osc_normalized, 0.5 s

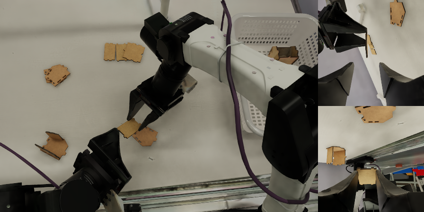R 228 -6 105, -35 33 -88, -70 -71 1, 32. L 168 49 137, 62 -61 -48, -34 35 -88, 44. Camera 21 5 719, 37 -9 -93, -2 -100 9

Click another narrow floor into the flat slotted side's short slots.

[0.000, 0.000, 0.000, 0.000, 0.000, 0.000, 0.52, 0.093, -0.090, -0.070, 0.008, 0.016, 0.003, -0.03]
